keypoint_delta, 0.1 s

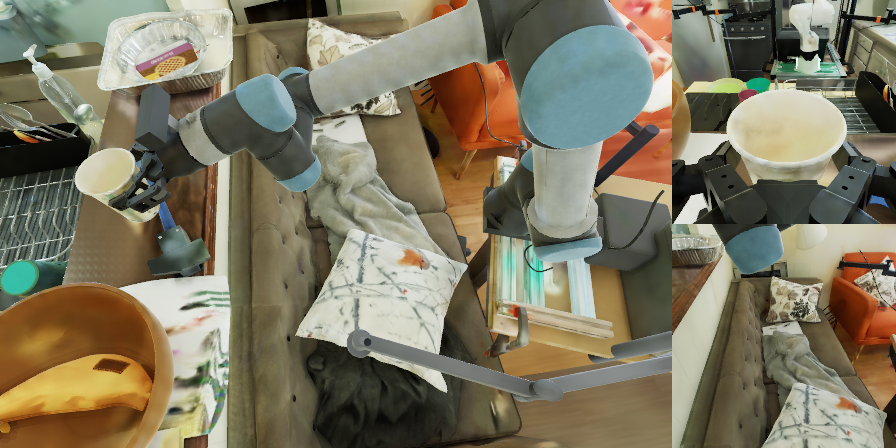R -342 443 325, -90 41 -16, -17 0 99, 80. Camera 1199, 0 87 49, 100 0 0

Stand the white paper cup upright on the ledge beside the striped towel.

R478519482502501496501501505
